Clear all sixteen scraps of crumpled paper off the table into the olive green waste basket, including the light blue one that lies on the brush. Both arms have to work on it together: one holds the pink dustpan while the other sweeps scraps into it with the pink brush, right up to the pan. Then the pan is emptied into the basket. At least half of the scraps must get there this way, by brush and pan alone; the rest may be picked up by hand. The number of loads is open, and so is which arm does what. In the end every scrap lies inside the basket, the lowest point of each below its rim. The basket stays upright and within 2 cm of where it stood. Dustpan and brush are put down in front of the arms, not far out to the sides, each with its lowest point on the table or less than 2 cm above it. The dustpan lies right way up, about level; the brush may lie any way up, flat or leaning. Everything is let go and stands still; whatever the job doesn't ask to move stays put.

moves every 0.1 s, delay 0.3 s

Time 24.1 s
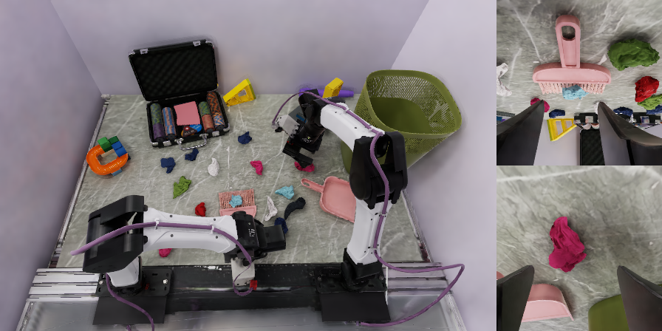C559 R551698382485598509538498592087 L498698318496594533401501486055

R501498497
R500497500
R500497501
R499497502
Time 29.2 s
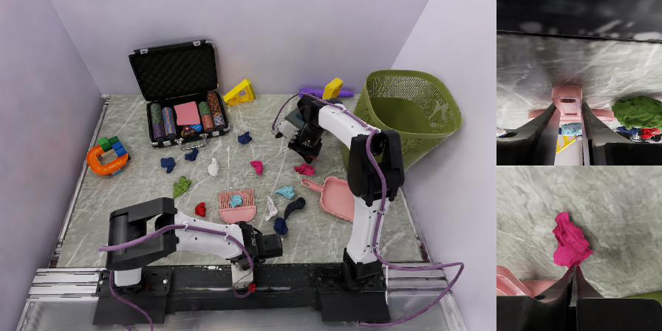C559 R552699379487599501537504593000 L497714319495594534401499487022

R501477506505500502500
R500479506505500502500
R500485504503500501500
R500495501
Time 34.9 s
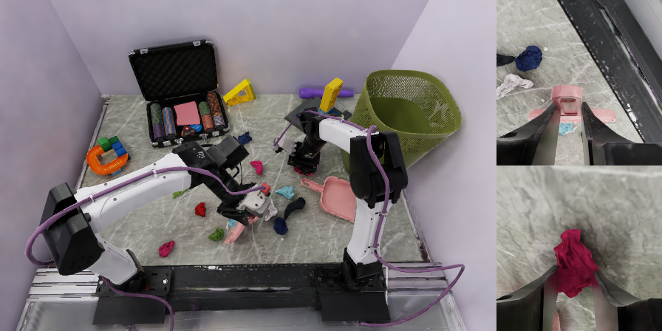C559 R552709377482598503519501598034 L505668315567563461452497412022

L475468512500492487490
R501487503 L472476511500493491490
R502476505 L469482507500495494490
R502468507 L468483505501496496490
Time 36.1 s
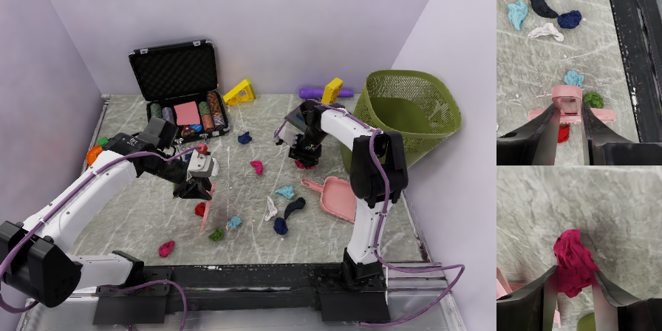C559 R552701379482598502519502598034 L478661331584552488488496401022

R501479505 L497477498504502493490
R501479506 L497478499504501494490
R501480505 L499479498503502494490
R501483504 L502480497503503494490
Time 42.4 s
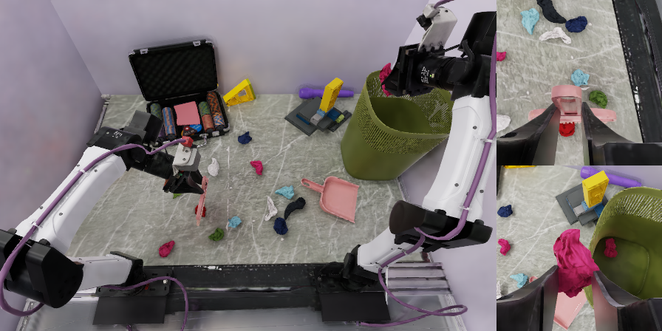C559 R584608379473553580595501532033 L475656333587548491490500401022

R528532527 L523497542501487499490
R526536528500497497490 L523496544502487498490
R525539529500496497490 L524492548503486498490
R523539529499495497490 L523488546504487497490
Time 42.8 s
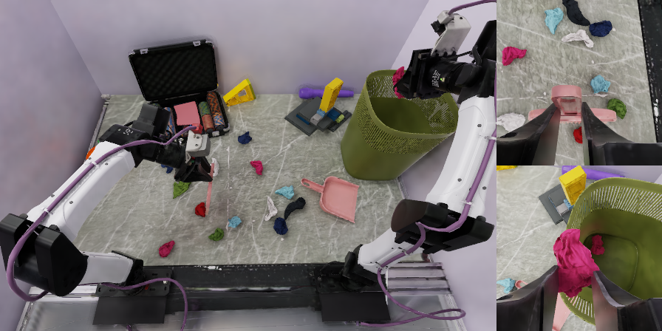C559 R594614381478554581597502525033 L480658344588548499500499400022

R522543528498494497490 L525485549505486497490
R522545528498494497490 L526483550506485496490
R519544526498494497490 L525483548506486496490
R514532521500495498540 L526483550506486496490
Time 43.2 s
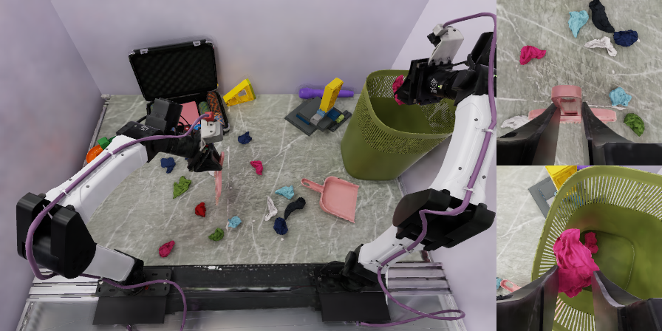C559 R600624386476557579596502528033 L485661355587549508512496401022

R509520516501496498540 L526482551506485496490
R505511512502497498540 L525481549507486496490
R503507510502498499511 L525481549507485496490
R503508510502499499507 L525480550507485496490
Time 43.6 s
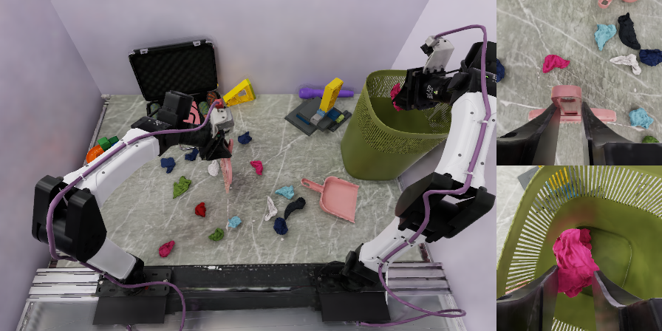C559 R604634390474561575595502532068 L491662369585549520525496403022

R504508509 L524479549507485496490
R496496504503500501500 L525479548507485496490
R489483497504501503500 L524479546507486496490
R481468491505502504500 L524478547507486496490
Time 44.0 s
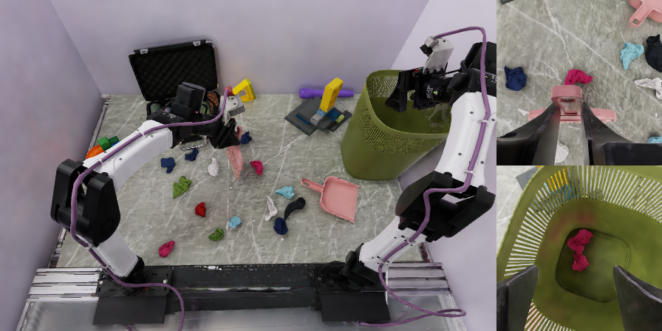C559 R605634391474559576594500533079 L496663381582549531537496407022

R482468490505503504500 L519478537507489496490
R476458486506503503500 L519478536507488496490
R472450483507503503500 L520479536507488496490
R469445481508503504500 L525477543508486496490
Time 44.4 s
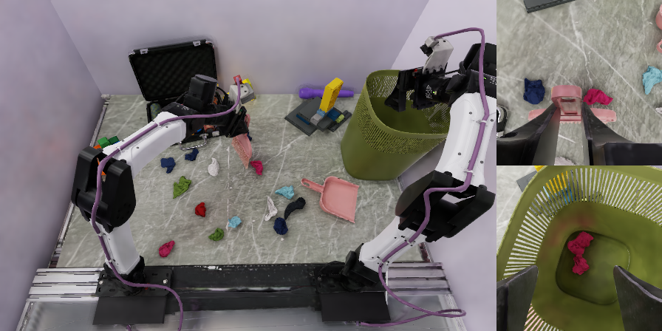C559 R604633392473558577595502532079 L501664391578549539546497411022

R475455482506503503500 L521478535508489496490
R474459479504503503500 L519480535507488496490
R472462478503503504500 L519478536506488496490
R468461476502502504500 L523475544507486495490
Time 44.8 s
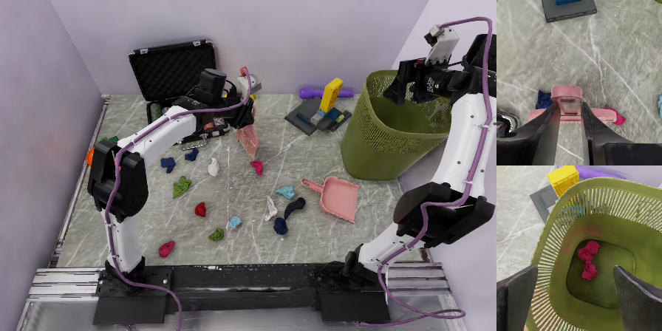C559 R598623389472552581595502531079 L505664400574548547554498416022

R474468479502503503500 L519477533506489496490
R471472475500502502500 L517488528504489497490
R467479472498501502500 L515494526503488497490
R466483473497500502500 L516491529505488497490
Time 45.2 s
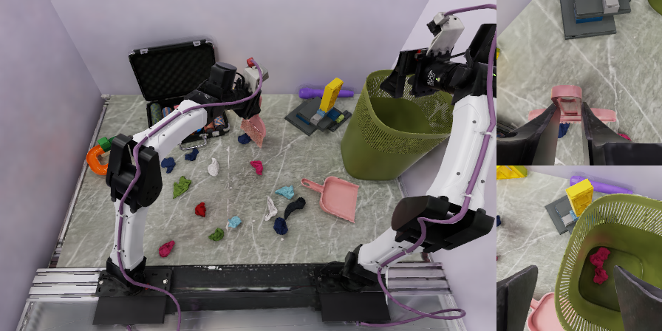C559 R591613386470548582595504532079 L509663411570546555562500422022

R464494471495497500508 L512498520505491497490
R465504470493495499508 L507503510505494497490
R469509472492495498506 L504500504505496496490
R471523475489494497500 L503501503506497496490
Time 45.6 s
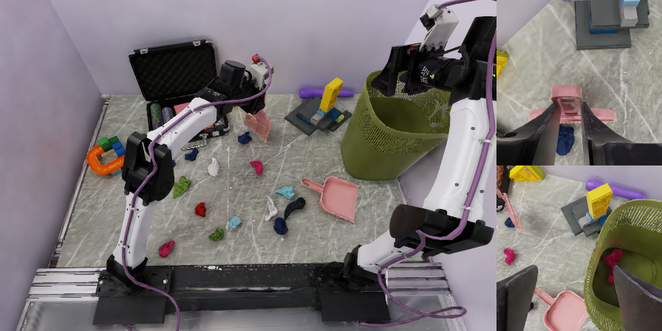C559 R581609381466548581593506535080 L513667418564546561569500427022

R475534478486493495500 L504497503508497495490
R479538481486493494500 L504490505509498494490
R481540482487492493500 L494491493507498496490
R483541483488492492500 L484493482504498498490
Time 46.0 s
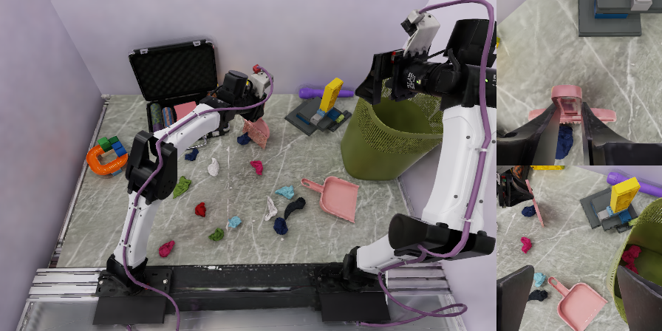C559 R571610375460552575590507543087 L512676418562549561570499429022

R484537483490492492500 L479494476
R484536483490491490500 L475496472
R484536483491490490500 L474497472
R486535484491491490500 L474497473
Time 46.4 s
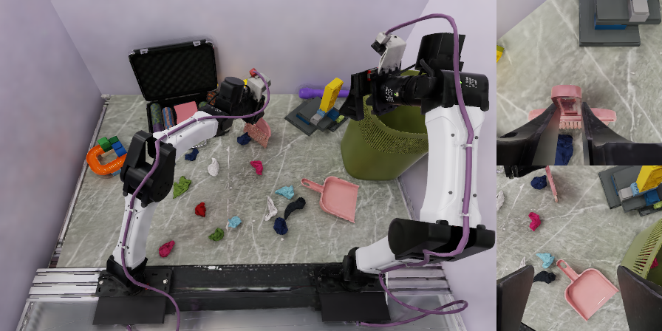C559 R564623372455563563586510551087 L511676417564542564571500429022

R486538483491491489500 L473497471
R486538484492490488500 L472497471
R487535486493491489500 L474497472
R487535487494490488500 L472497471
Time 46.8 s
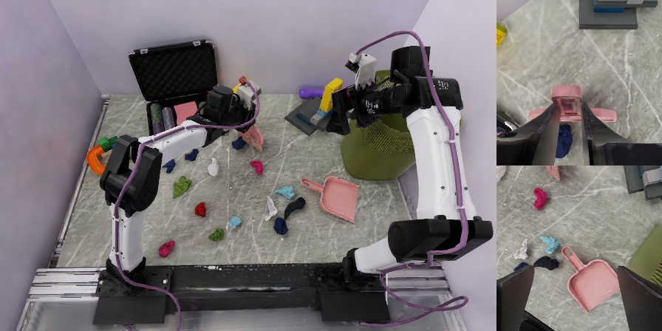C559 R559635369453572551580510559087 L504676408563541565572500430022

R487535490494490488500 L472496470
R488535491495490488500 L474494472
R487538492494490487500 L474489472
R487542493494489486500 L475486473503501500490
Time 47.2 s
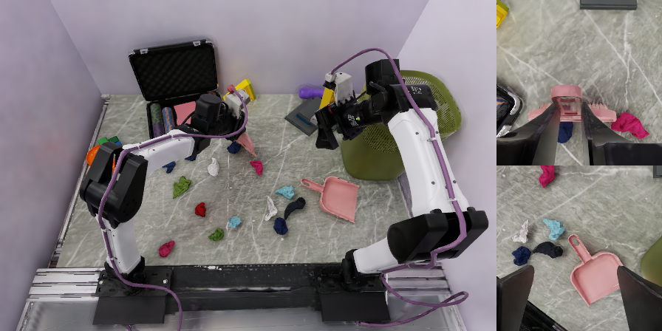C559 R553646365454580539574510567087 L496677400563543565572499431022

R488540494494490487500 L477487474503501500490
R488542493494490486500 L475488473503501500490
R488541493495490486500 L474489472503501500490
R489538493496490486500 L475492473
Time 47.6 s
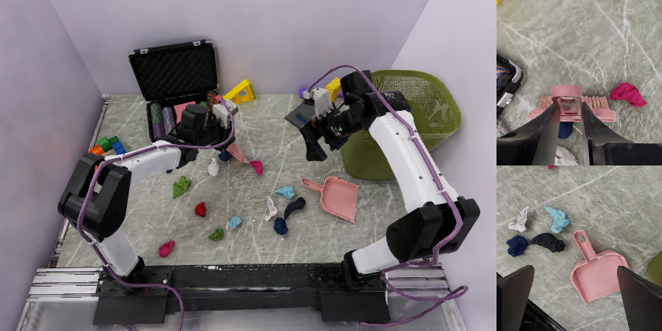C559 R547657362457586528566508575087 L487678391562544565572499431022

R488540492496489486500 L475491472
R488541492496489485500 L475491471
R490539493496490485500 L476493472
R489541492497489485500 L487481483
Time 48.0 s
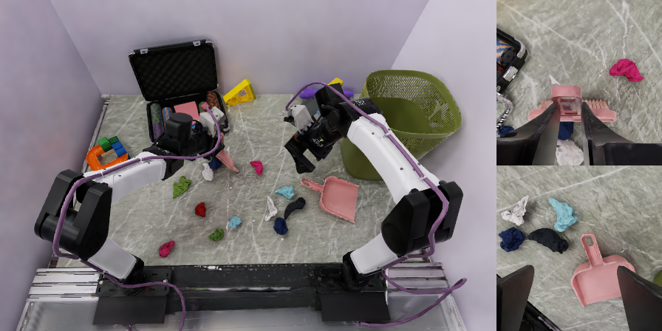C559 R542668359463591518557507582087 L479677383562544565573499431022

R490539493497490485500 L497472494
R491537492498490485500 L505467500
R495526495499493488500 L506467503
R499523496500495490500 L507463505504502498490
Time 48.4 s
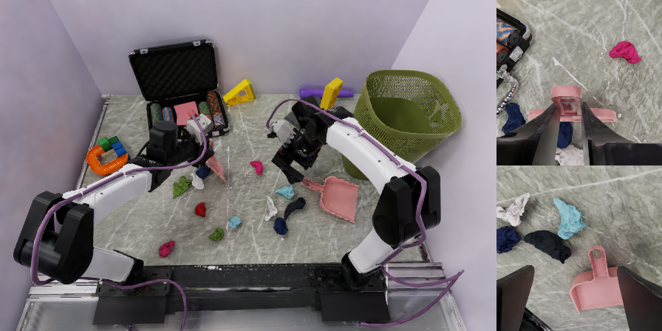C559 R537680357472595509548506587087 L472676376562543566573500432022

R503519498501497492500 L506462505505501498490
R503519497500498493500 L507460506506501498490
R502519496499498493500 L508460506507501497490
R502517496499498493500 L507463506507501497490
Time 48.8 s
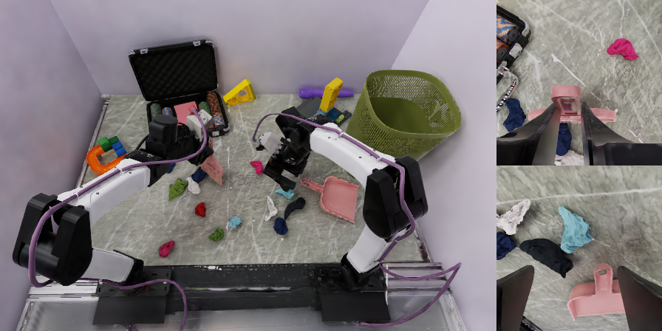C559 R533689356478597506541503591087 L472673376561548563573498431022

R502515496500498494500 L507465505507501497490
R503513495500498494500 L507465505507501498490
R503513495499498494500 L507464505508501497490
R503513495499498494500 L507464505508501497490
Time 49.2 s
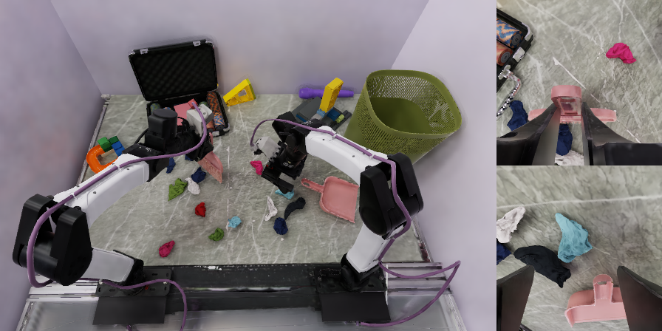C559 R532693356480598506540503591087 L472669377561548563573498431022

R503511495499498494500 L507466505508501497490
R504508494499498494500 L507468504508501497490
R505505494499499494500 L507469504508501497490
R505504494499499494500 L507470504508501497490
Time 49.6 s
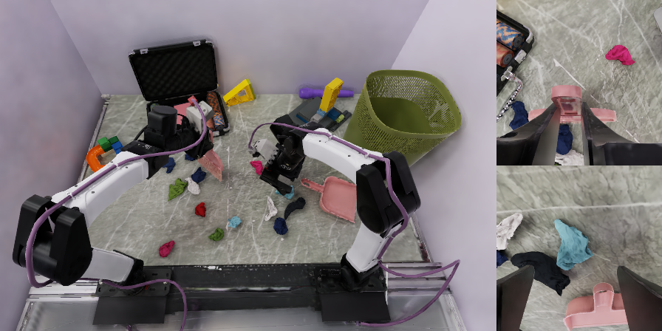C559 R532696357481598506539502592087 L472667377561548563573498431022

R506504494499499495500 L507470504508501497490
R506504493499499495500 L507470505508501497490
R505504494499500495500 L506472504508501497490
R504502495499500496500 L504479503506500498490
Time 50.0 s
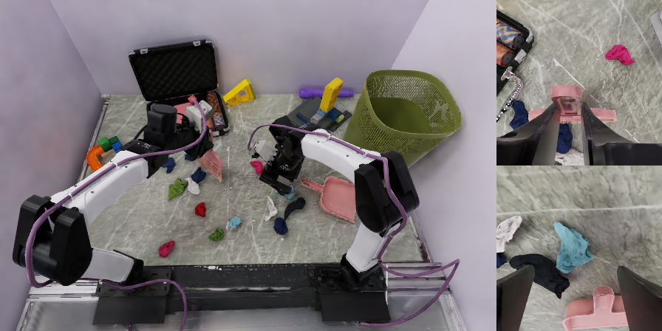C559 R531697357481598506538502592087 L473667377561548563573497431022

R503501497 L502488501504500499490
R503500497 L501495502
R503500497 L500500503
R501500498 L499501503
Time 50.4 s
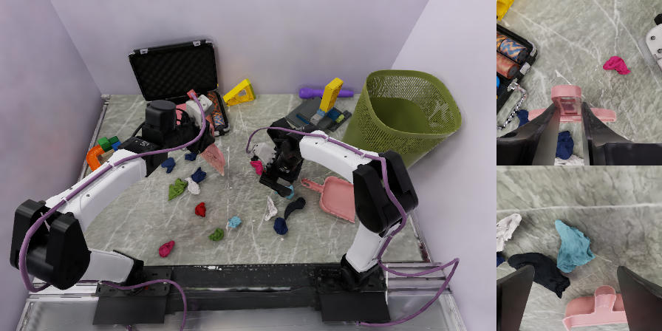C559 R532698356484599506537500593087 L474660378563543565572500430022

R501500499 L499501502
L499502502
L499502502
L499503501
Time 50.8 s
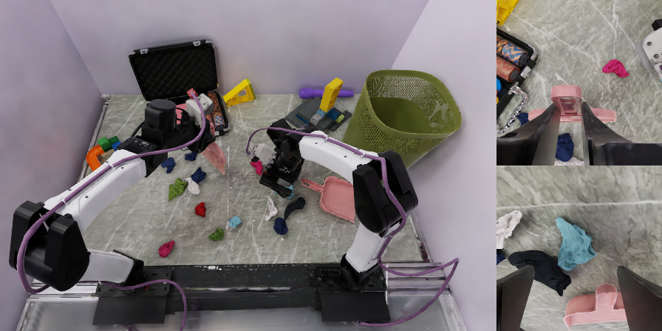C559 R532698355485599505537501593087 L475659378563542565572500430022

L499503501
L499503501
L499503500
L499503500
L499503500
L499503500
L499503500
L500503500
L500503500
L500503500
R501510500500500500485 L500503500
R503521499500500500485 L500503500
R503527499500500500489 L501502499
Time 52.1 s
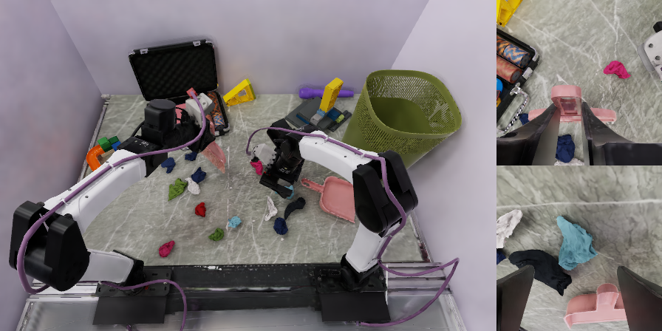C559 R532698355486599505538501593087 L474659378563542566572501431022

R501527501
R497522506502500502500
R495519509504499503500
R495513508504499502500
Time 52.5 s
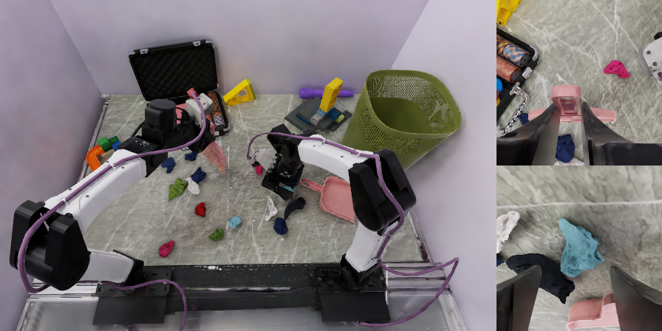C559 R534704353488599502538503592072 L475659378563542565572501431022

R496508506503499502500
R496502505503499502460
R498500505502499502460
R498500503502499501460
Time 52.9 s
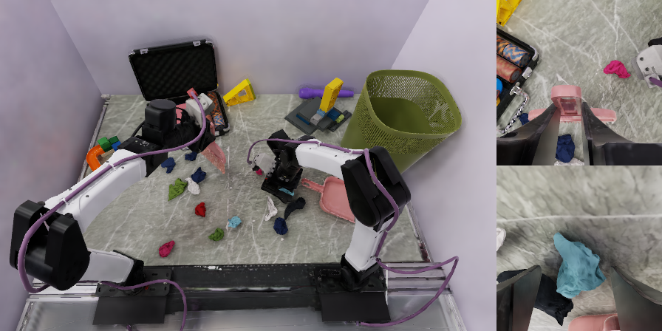C559 R534709353487599503538502592072 L475659378563542565572501431022

R499500503502499501461
R498500502501499501462
R499500501501500501462
hold
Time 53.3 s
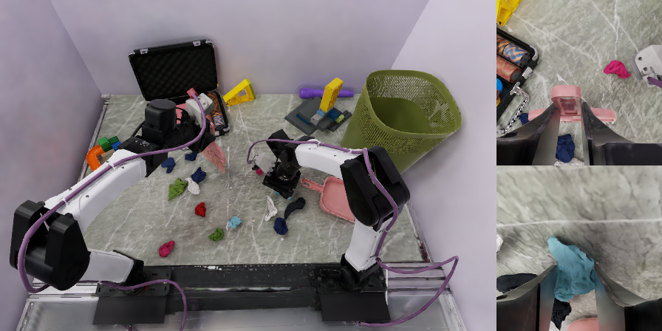C559 R533709354486599504538502592038 L474659378563542566572501431022

hold
hold
hold
hold
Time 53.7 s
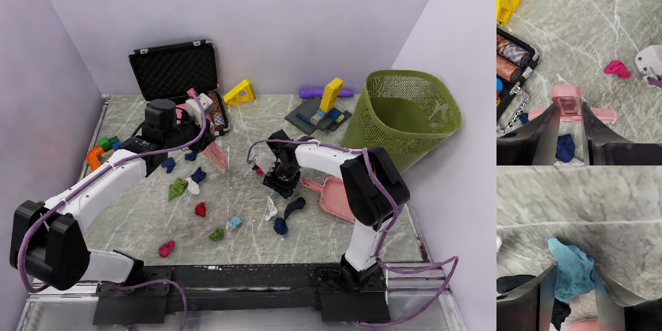C559 R533709354486599504538501592038 L474659378563542566572501431022

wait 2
R496483500
R492467498
R490451497
R486437497
R488448497
R494466492
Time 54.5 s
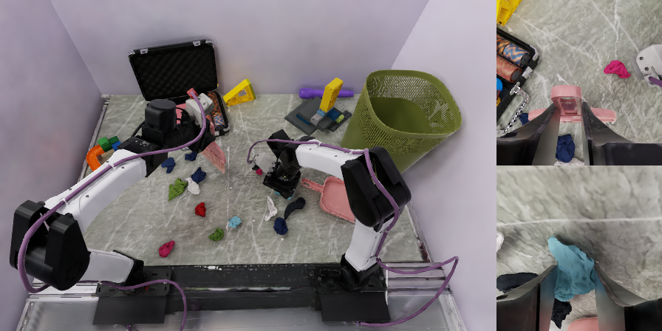C559 R533708354486599504538502592038 L474659378563542566572501431022

R501485489496500497490
R502492489496501497490
R500492493497500498490
R498492495
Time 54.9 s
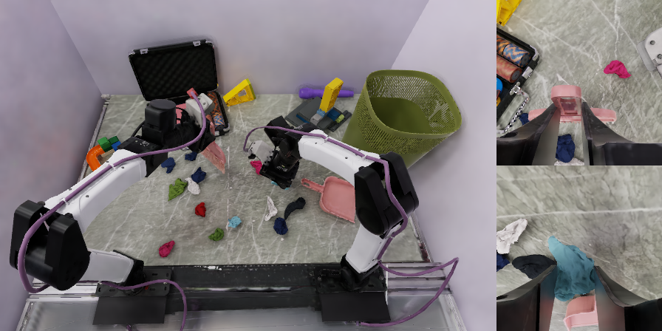C559 R530695356483598508537499593038 L474659378563542566572501431022

R497492497
R497493500
R499497500
hold
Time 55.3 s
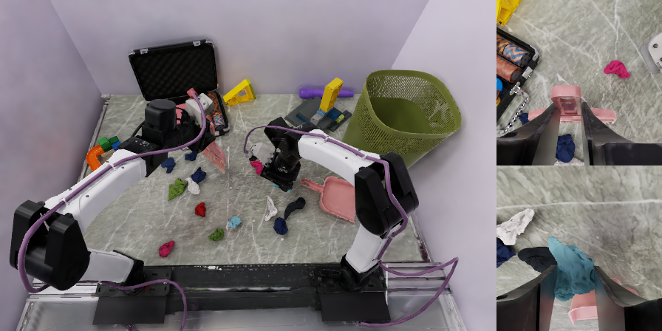C559 R530694354485599505537501593038 L474659378563542566572501431022

hold
hold
hold
hold
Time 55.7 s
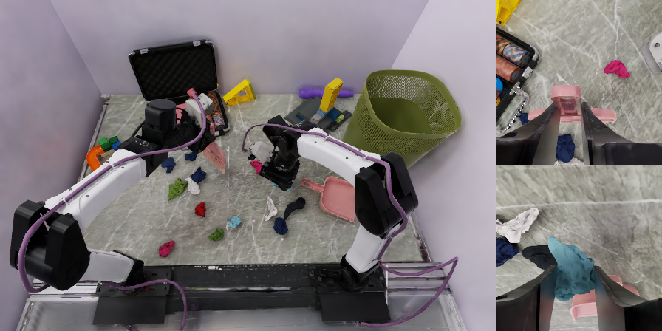C559 R530693353485599504538502593038 L474659378563542566572501431022

R511482505503507505490
R522464509504513510490
R532446512507519515490
R537434513508521518490
R533431511509521519490
R529435508508519519490
R528440506508518518490
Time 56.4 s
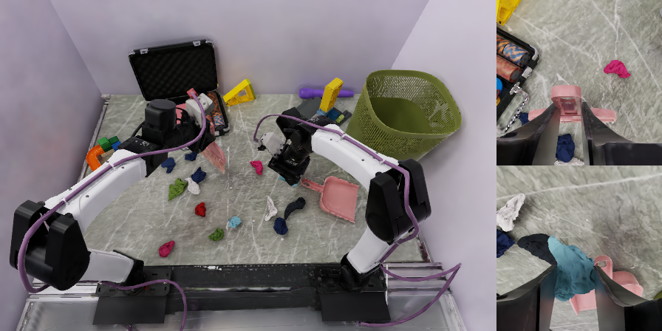C559 R537684356480597511549500587038 L474659378563542565572501431022

R529441506508518518490
R530439507510518517490
R530437509511519517490
R529437509513518516490
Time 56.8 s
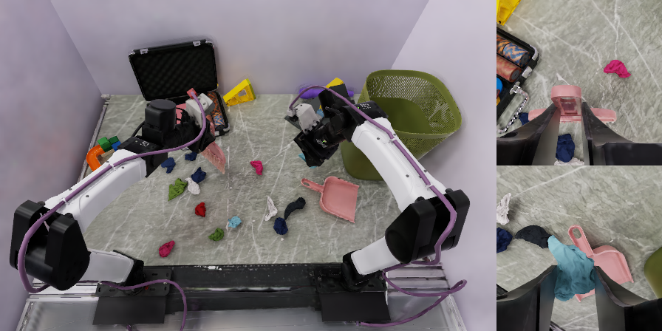C559 R548664361469591529567500574038 L474659378563542565572501431022

R528437509514518516490
R528437510515518515490
R529436510516518514490
R529435512517518513490
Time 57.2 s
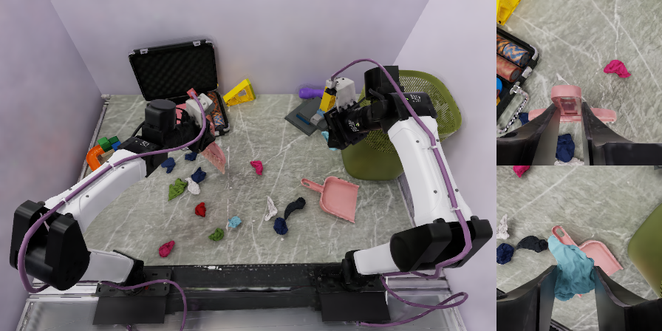C559 R561643365466580550583501556038 L474659378563542565572501431022

R530435512518518512490
R532435513518518510490
R533437515518518509490
R538445520516520507490
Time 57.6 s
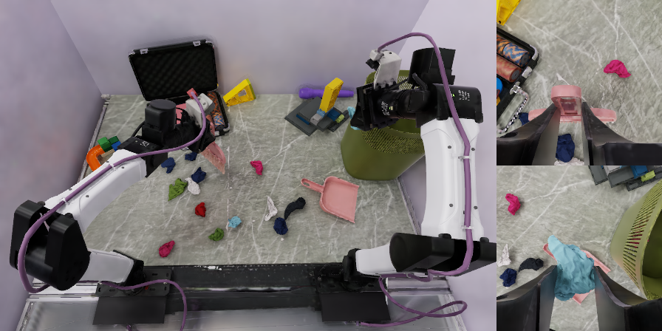C559 R572624368471566569593502538038 L474659378563542565572501431022

R542456524514521505490
R545478528507522503490
R548494531503522501490
R542502529501519500490
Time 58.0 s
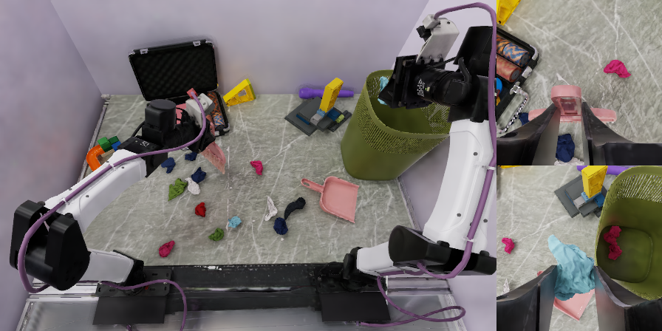C559 R581607370481553583598502521038 L474659378563542565572501431022

R538514526498517499490
R534521524496515498490
R531522522496513497490
R529532522494511498490
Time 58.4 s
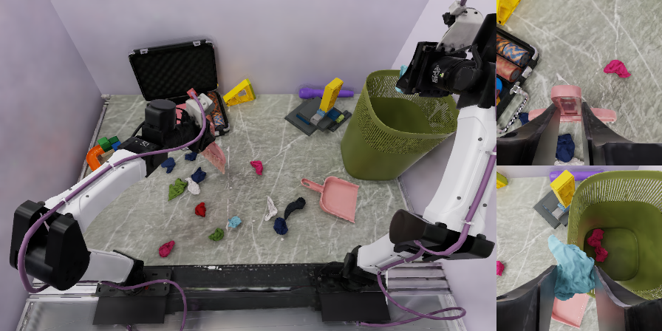C559 R593607377497554584600505501038 L474659378563542565572501431022

R528542522491510499490
R526544521490508499490
R525544521490508498490
R524544521490507498490
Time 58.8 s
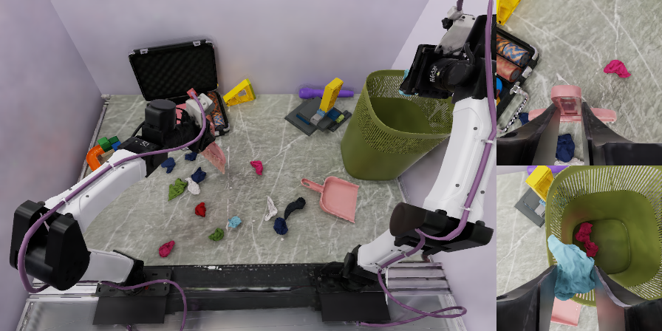C559 R598615380505561579600504491038 L474659378563542565572501431022

R522543519490507498490
R519530516494505498540
R515518512498504498540
R512508509501503498540
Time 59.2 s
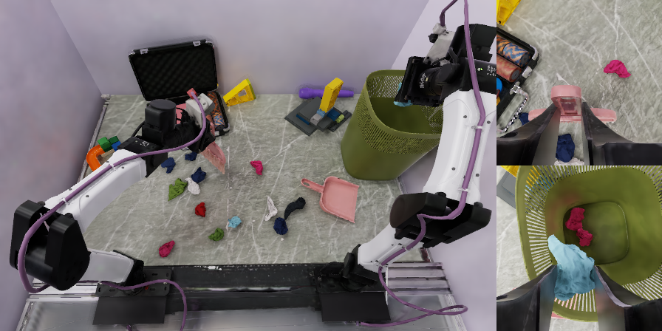C559 R602628384509571570599502486038 L474659378563542565572501431022

R510503508503502498507
R510502508503502499500
R510502507502502499500
R507501506502502499500
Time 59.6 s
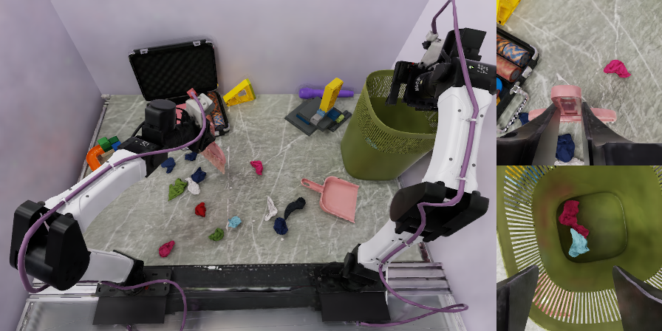C559 R603632385510574567599501484078 L474659378563542565572501431022

R505500506
R503502504
R502502502
R495485487500499501500
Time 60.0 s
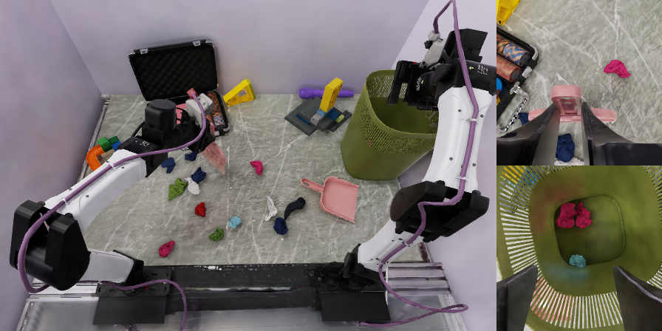C559 R605632386511573568598501483079 L474659378563542565572501431022

R489467473499497502500
R481455457499498503500
R476448447499499503500
R469469441495501505500
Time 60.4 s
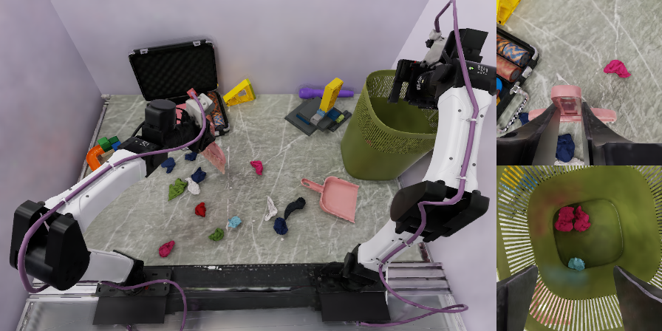C559 R605631386512572568598500482079 L474659378563542565572501431022

R465486438492504506500
R466495444492505506500
R466505448493508505500
R469515452492511505500
